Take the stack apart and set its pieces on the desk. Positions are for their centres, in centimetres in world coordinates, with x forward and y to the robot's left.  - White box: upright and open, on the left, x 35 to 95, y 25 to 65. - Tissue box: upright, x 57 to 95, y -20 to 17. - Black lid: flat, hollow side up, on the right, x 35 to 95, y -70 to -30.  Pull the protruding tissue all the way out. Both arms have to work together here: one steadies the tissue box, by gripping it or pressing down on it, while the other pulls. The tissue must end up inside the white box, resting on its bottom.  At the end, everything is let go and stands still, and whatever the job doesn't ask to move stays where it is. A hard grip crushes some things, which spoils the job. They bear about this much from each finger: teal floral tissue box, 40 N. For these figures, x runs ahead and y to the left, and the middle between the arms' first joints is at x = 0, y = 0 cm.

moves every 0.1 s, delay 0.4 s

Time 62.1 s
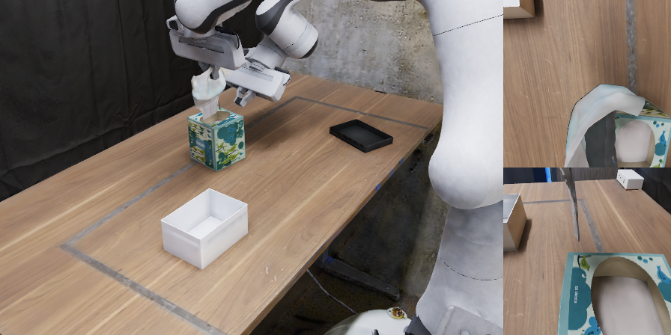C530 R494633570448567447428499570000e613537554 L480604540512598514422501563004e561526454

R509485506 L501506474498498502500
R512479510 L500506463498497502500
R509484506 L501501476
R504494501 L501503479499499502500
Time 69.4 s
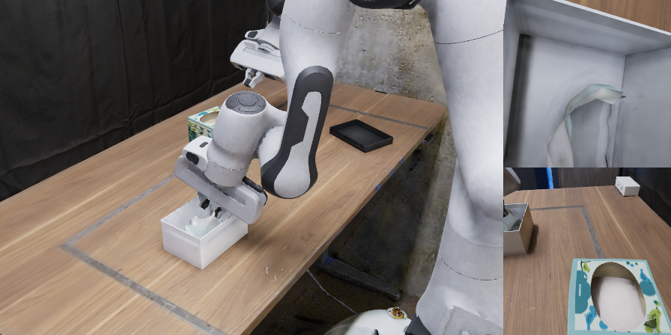C530 R500622576448567447428500570000e618531554 L481654473473594521418466545023e553521434

L500491500
L500482500
L501477501
L503480500
L502482498497500497500
L501479498496499495500
L501474499495499494500
L501475499495500494500
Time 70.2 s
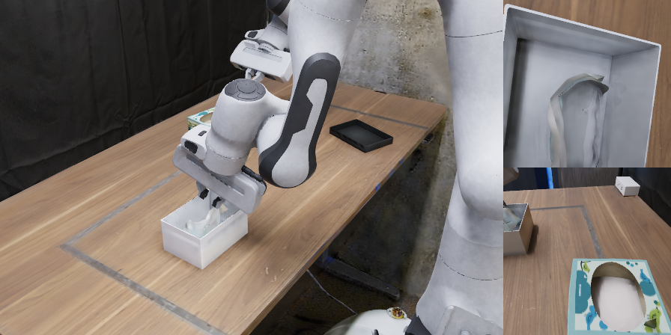C530 R500622576448567447428500570000e618531554 L481647473472594521418466545023e559517434

L501472498493499491500
L500467499492499489500
L500478499494500493500
L500494499
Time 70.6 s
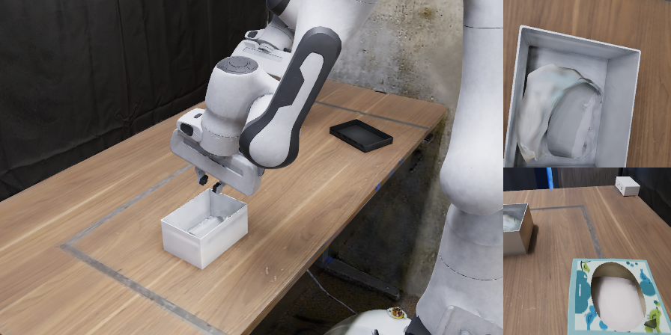C530 R500622576448567447428500570000e618531554 L481638473479596516416473546023e568513433

L502507499
L501503499
hold
hold
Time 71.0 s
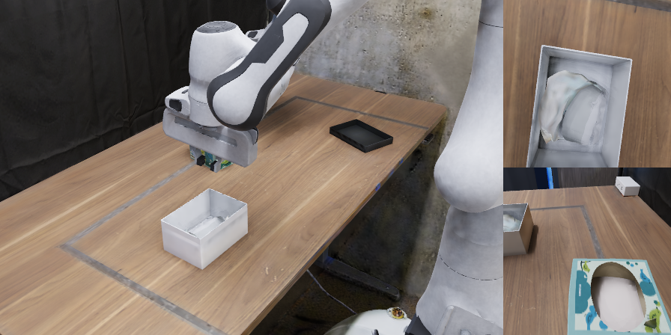C530 R500622576448567447428500570000e618531554 L481627473490599509413487548023e573510428

hold
hold
hold
hold
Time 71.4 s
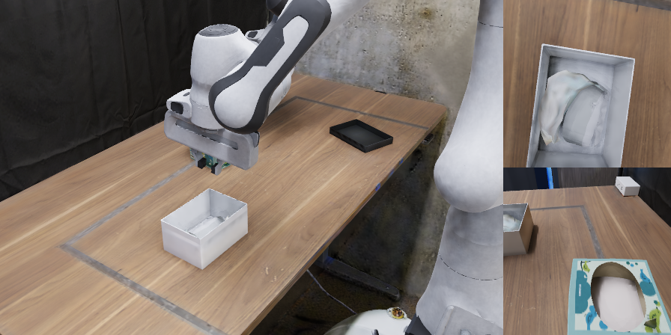C530 R500622576448567447428500570000e618531554 L481628473489599509413486548023e573510428

R500500500500499500540 L500500500500500501540
R500500500500499500540 L500500500500500500540
R500500500500500500540 L500500500500500500540
R500500500500500500540 L500500500500500500520
R500500499500500500532 L500500501500500500508
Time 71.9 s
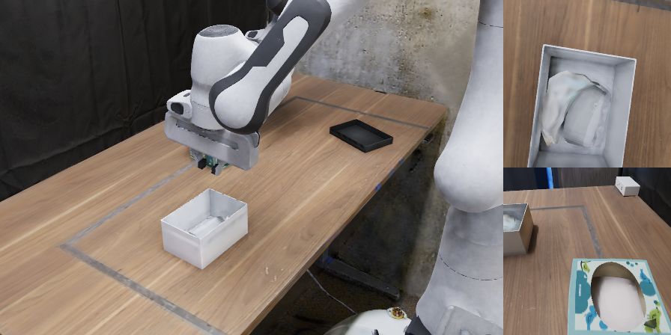C530 R500622576448567447428500569004e618531554 L482628473489599508413486548030e573510428

R500500499500500500518
hold
hold
hold
